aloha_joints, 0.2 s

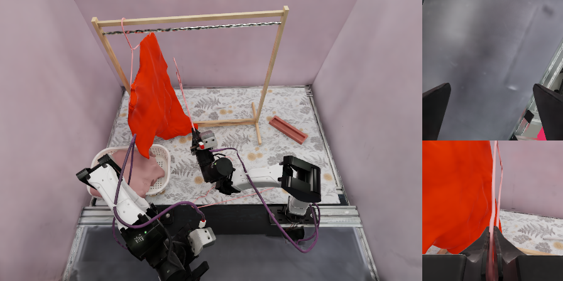R joints 76 100 57 72 53 -20, 242 100 315, 89 33 30, 36 -93 -5, 3. L joints -138 68 64 -59 -23 -75, -179 97 189, -3 -58 -82, -84 -43 34, 93. Camera -190 25 961, 51 2 -86, 0 -100 -2
[-2.415, 1.181, 1.122, -1.037, -0.409, -1.302, 1.00, 1.334, 1.749, 1.001, 1.252, 0.921, -0.349, 0.03]

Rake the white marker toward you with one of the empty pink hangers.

[-2.415, 1.181, 1.122, -1.037, -0.409, -1.302, 1.00, 1.358, 1.922, 1.322, 1.381, 0.972, -0.647, 0.00]
